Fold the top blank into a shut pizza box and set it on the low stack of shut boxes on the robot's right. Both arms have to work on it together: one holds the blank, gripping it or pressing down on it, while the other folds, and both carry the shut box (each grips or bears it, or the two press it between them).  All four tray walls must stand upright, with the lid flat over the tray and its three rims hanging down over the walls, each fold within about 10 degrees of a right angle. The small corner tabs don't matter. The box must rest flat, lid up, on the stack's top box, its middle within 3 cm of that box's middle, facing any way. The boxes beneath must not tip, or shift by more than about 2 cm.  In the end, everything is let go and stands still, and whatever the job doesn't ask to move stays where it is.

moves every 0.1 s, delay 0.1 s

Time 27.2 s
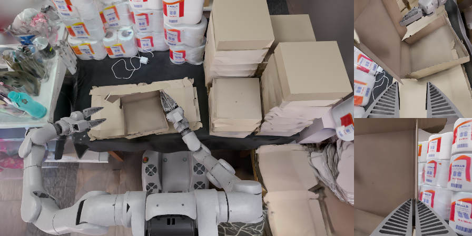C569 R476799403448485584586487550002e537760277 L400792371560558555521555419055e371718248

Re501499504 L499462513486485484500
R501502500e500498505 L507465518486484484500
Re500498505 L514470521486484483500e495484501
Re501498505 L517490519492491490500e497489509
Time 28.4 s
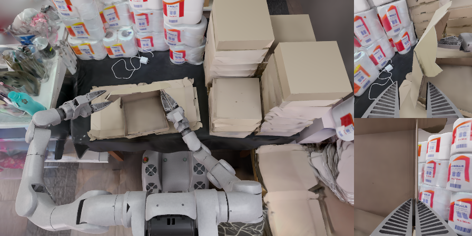C569 R477799403449485584586487550002e537760277 L409780386562552559552528420055e370714254

Re501499505 L498503501
R503499502e501498506 L498503501
Re501498505 L498503500
R498501498e501498505 L499502500
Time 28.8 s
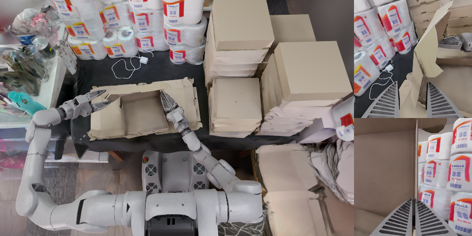C569 R477799403449485584586487550002e537760277 L409780387561553559553528420055e370714254

R498501499e501498505
Re501498505
R502498502
R503497502
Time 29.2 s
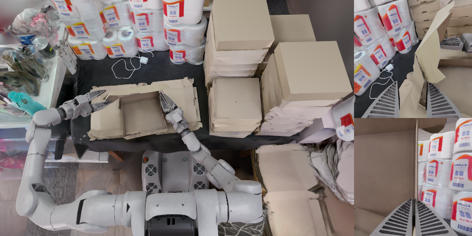C569 R475800402448486584585486551002e537760277 L409780387561553559553528420055e370714254

R503499502
R501502500e500498504
hold
hold
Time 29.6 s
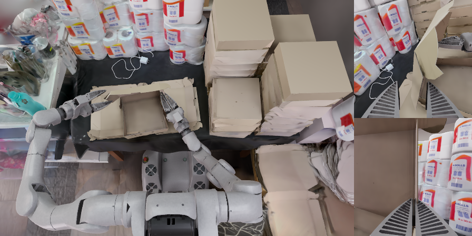C569 R477800403448486584585486550002e537760277 L409780387561553559553528420055e370714254

hold
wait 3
R500500500500500501529e494497505 L499500503
R500500500500500501529e492496506 L499500505
R496503495500499500520 L499499506501501501500
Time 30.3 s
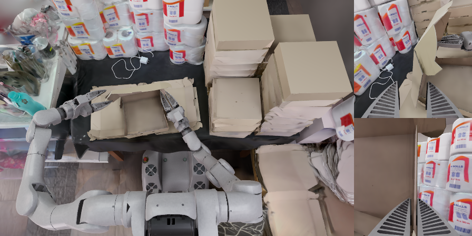C569 R476800403448485584586487550026e536759278 L409781388561553559553528420055e370714255

R501501498 L500499506
R510503491 L502498501502502501500
R514504481 L502499496504503502500
R520509469e544519454 L503502493504503503500
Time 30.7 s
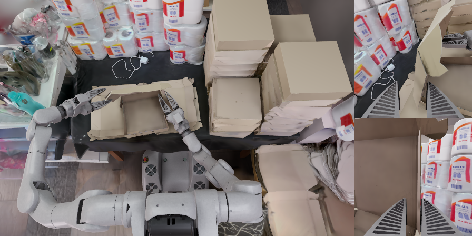C569 R477798400448483584586488550029e541761273 L409781388561553559551532420055e370715255

R526515459e542514454 L504503493503503503500
R537513460497501497500 L505506487507506505500
R542509462495501496500 L506508483511509508500
R541510461494501486500 L508513479512510508500
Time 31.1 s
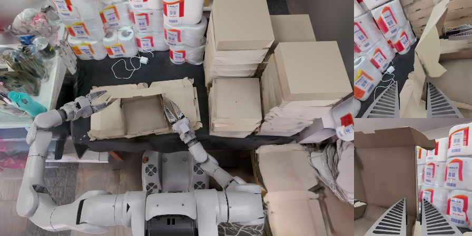C569 R488800384448487584585488551029e561764254 L410783384561552560541544420055e370716252

R539511462494502477500 L507513479512510508500
R535510461497499470500 L507514480512509508500
R532511460499497467500 L507513481512509508500
R528510465501492468500 L507515481512509508500
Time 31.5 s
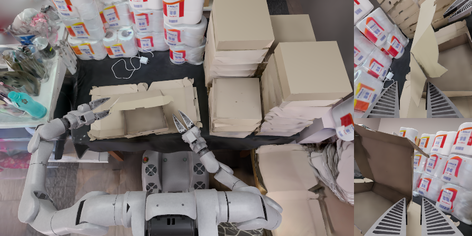C569 R500803369447510584576461553029e587755238 L413789377562550560524561425055e371719248

R524510468502487469500 L507515483512509508500
R521509472504485470500 L507515483512509508500
R519509473504484471500 L507515484512509508500
R516508475505483472500 L506516485512509508500
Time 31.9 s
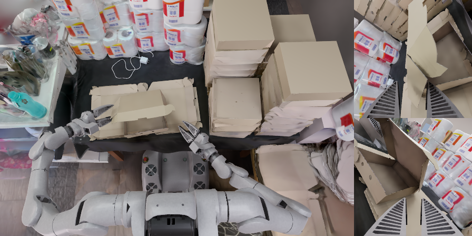C569 R505806354438530573543435563029e606740235 L415796370563549561505576435055e373723245

R513507477506482472500 L506517486513509508500
R510507481506481473500 L507516488513508507500
R507506484507480474500e515477510 L508517489513508507500
R503504488512479478500e506489504 L507519490513508507500
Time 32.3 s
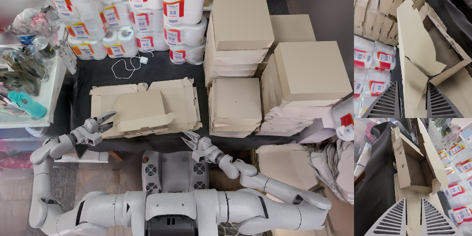C569 R507809343434547558499422563029e616727240 L416804365563547562486585450055e376729244

R498507485515479482500 L508519490513508507500
R502505495510487489500 L508519489512508507500
R507501507504497495500 L509519487512508507500e499499497
R508499512503500497500e494509492 L499513485507505503500e494490499
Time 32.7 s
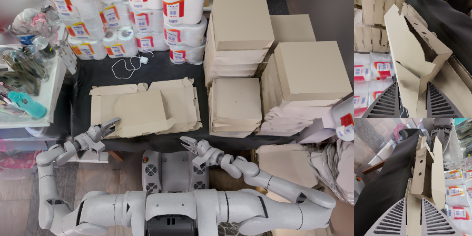C569 R505811336430550551478417552029e617725241 L419813361565543563471590469055e378733242

R508499512503500497500e492511489 L484512483
R507504506 L478506482
R508503508 L479500481
R506500508 L482487480491493500500
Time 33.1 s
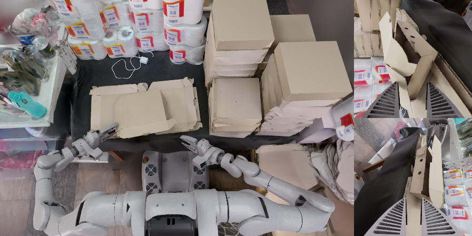C569 R505811338431551551477417551029e616727238 L412815355565542563470591471055e376728239

R504499506e492510489 L487479479483487498500e493476458
R502500502e491511487 L508480484479486497500e495477459
R500503497 L511493487482490498500e496482472
R502500501 L522492494480489497500e498485477
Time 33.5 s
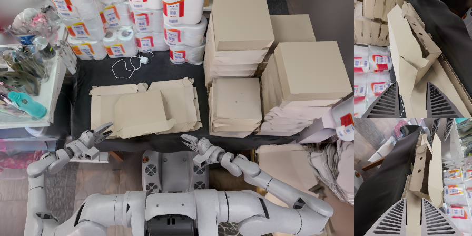C569 R506811339431551552476417550029e614729236 L411807352557552564479584450055e375723230

R502499502 L528495504480487498500
R502499502e493508491 L532497512480485498500
Re493508491 L533498515480485497500
R499502498 L533497518480485497500
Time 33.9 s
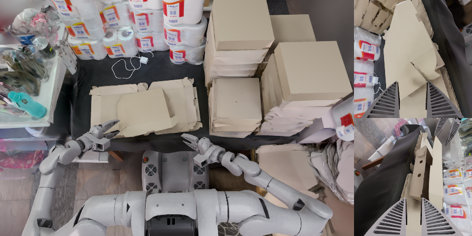C569 R506811339431551552476417550029e614730235 L423806356546568557496566425055e375722229

L532497521481485498500
L531496523482485498500
L531499525487487498500
L531501527491490499500
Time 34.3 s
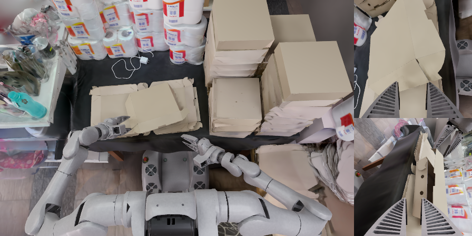C569 R506811339431551552476416550029e613731234 L436810362539580545515543411055e375726242

Re496505495 L520504519496495500500
Re496505495 L507503515
L502509505
L501509502
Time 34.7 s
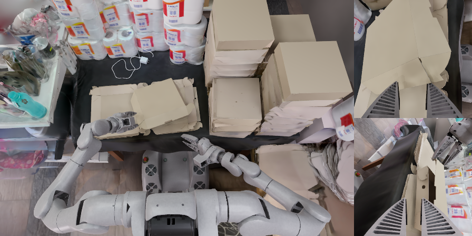C569 R506811339431551552476417550029e612732233 L441813367537582544520539410055e377730252

L501508501
L501507500
L501504500
L502502500
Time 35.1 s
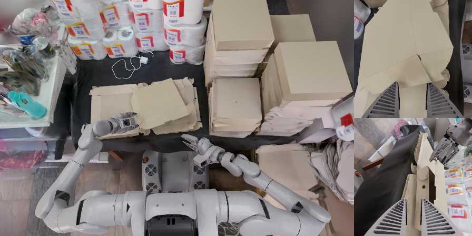C569 R506811339431551552476417550029e612732233 L441815367537582544520539410055e377731252

hold
hold
hold
hold
L501502500
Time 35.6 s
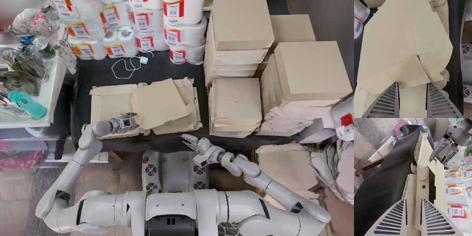C569 R506811339431551552476417550029e612732232 L442816367537582544519539410055e377731252

L500503500
L500502500
hold
hold
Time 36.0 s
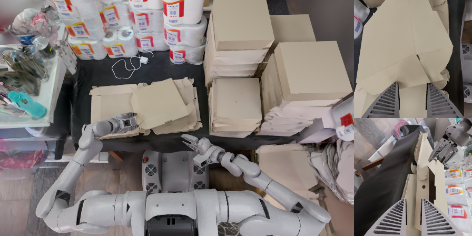C569 R506811339431551552476417550029e612732232 L442816367537582544519539410055e377731252

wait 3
L500502500
L500504500
L500502500
hold
hold
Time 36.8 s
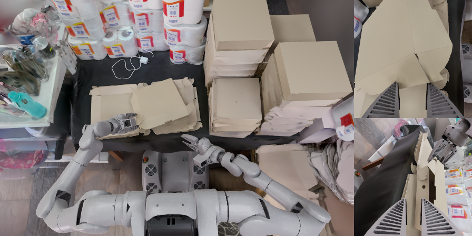C569 R506811339431551552476417550029e612732232 L442817367537582544519539410055e377730251

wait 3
L488496495
L477492490
L481479487
L488465487
L501458495
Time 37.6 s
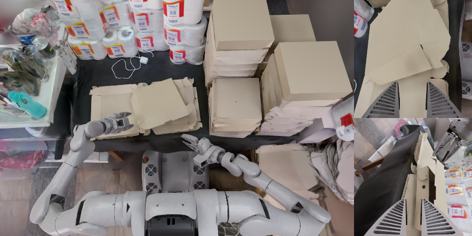C569 R506811339431551552476417550029e612732232 L433806365537581545519541411055e375726249

L513460499
L525464511
L533471520
L538480528e504494549
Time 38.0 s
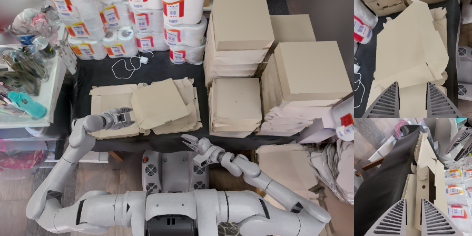C569 R506811339431551552476417550029e612732232 L443795367538582542519538409055e374724256

L537485535e509497552
L535490538
L536494539503498500500
L538504533
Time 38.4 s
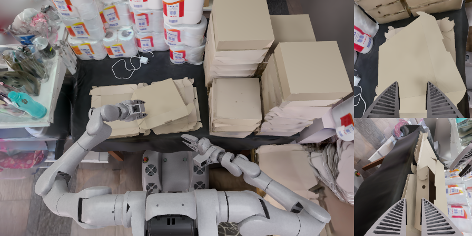C569 R506811339431551552476417550029e612732232 L459795378537583543518539410055e379726274

L538512528
L524517512
L510518499
L503524490
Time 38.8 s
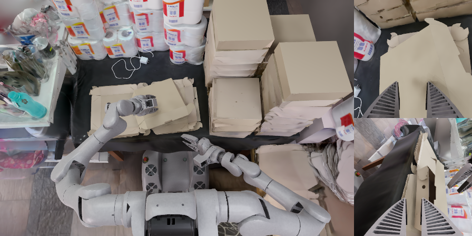C569 R506811339431551552476417550029e612732232 L469801385537581545520540411055e386731283

L504526487
L504524488
L503523490
L502519492
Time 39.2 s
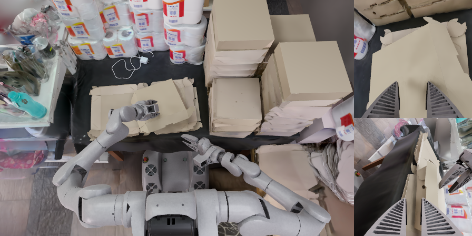C569 R506811339431551552476417550029e612732232 L470810381537582545520540411055e387735280

L501516493
L501511496
L501509497
L500506499
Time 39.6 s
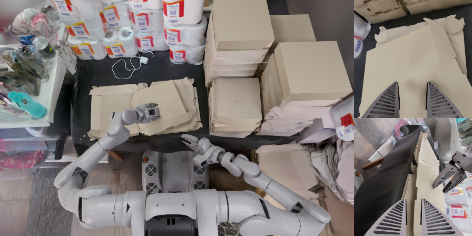C569 R506811339431551552476417550029e612732232 L471814380537582544520540410055e387736278

L500505498
L500504498
L500503499
L500502499
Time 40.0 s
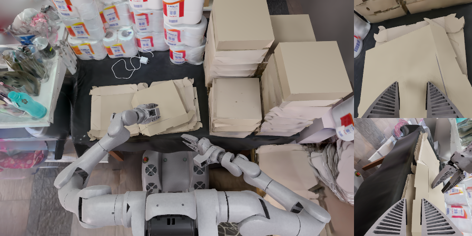C569 R506811339431551552476417550029e612732232 L471815380537582545520540410055e387737278

L500502498
L500502498
L500502499
L500502499
L500502498
L500502498
L500502498
L500502498
L500502498
L500502498
L500502498
L500502498
L500503498
L500505498
L495505497
L491505495
L481505492
L474505489
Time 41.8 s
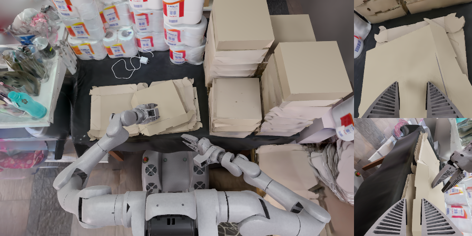C569 R506811339431551552476417550029e612732232 L468815380537581545520541411055e385735275

L468506487
L466506485
L464506483
L465506483
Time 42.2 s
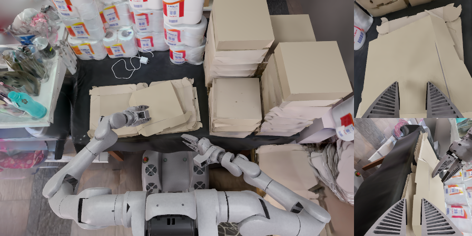C569 R506811339431551552476417550029e612732232 L454815376537581545520541411055e379730267

L467507483
L469507484e490490478
L477507487e494494483
L486508486
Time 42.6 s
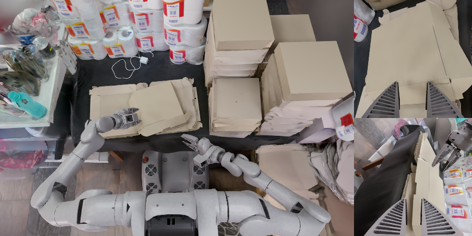C569 R506811339431551552476417550029e612732232 L442815372536581546520541411055e375725260

L490505491
L492504493
L495502495
L497502497
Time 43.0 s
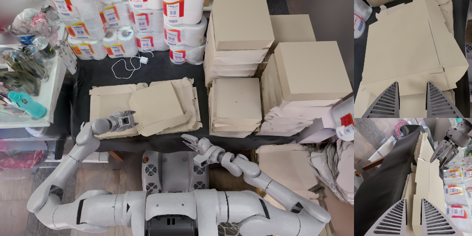C569 R506811339431551552476417550029e612732232 L439816370537582545519540410055e374724257

L499502498
hold
hold
hold
hold
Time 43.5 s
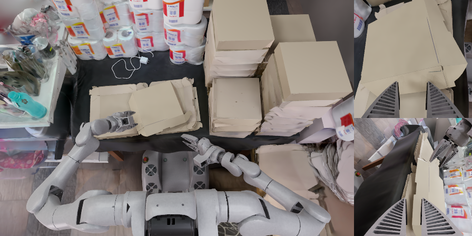C569 R506811339431551552476417550029e612732232 L439816369537582544519540410055e374723257

hold
R497500502500500500471 L505494504
R494500503500500500471 L510488508
R490499506500500500490 L515482513
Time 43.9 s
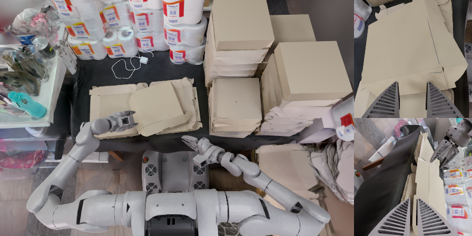C569 R505811339431551552476417550000e611733233 L441815370537582544519539410055e374724259

R488499508 L517478517
R484498511 L528480529
R481498513 L538485539
R480497516 L542486547
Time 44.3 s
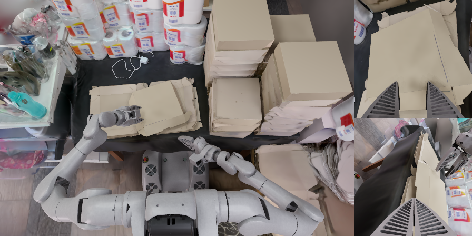C569 R499812341431552551475417551000e607739234 L452811378537583542519538409055e379728270

R480497516 L543487549
R480499516 L544491547
R480500515 L544493547
R480500515 L544498545
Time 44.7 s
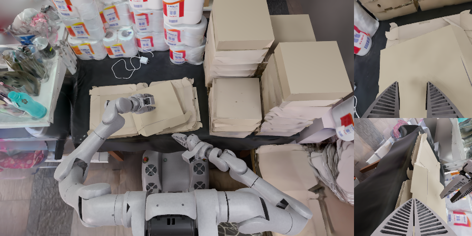C569 R490813345431551551476417550000e601746236 L469810396537582543519539410055e391733289

R480500514 L544502544
R480501514 L529505529
R480502513 L515505515
R480503513 L504510505
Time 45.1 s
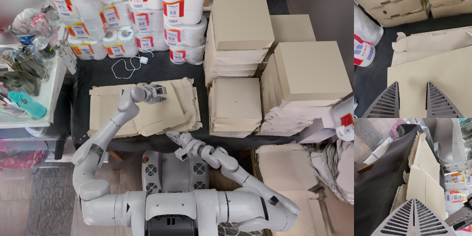C569 R482815348431551551476417550000e593752239 L480813408537582544520539410055e402734300

R480504512 L502511501e506507498
R479514516 L501507500e504506497
R476523520 L502504498
R482519524 L501503497
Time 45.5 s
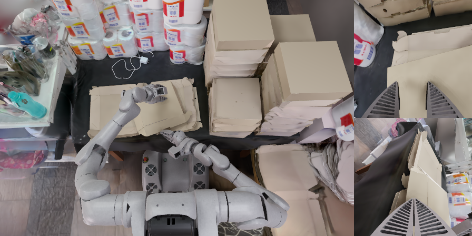C569 R473822352432552551475417551000e585758244 L480815409537581545520540411055e404735300

R488513526 L501503497
R492507526 L501503497
R491502525 L501502497
R483498522 L501502497
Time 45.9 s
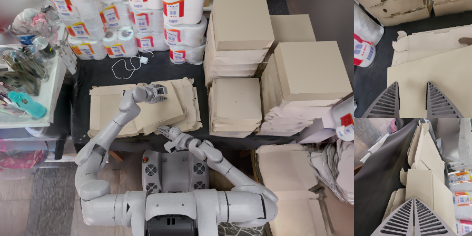C569 R469827362432551552476417550000e577762251 L480815409537581545520540411055e404735300

R475498518 L501503497
R472496520 L501503497
R471496522 L501503496
R477495519 L501502496
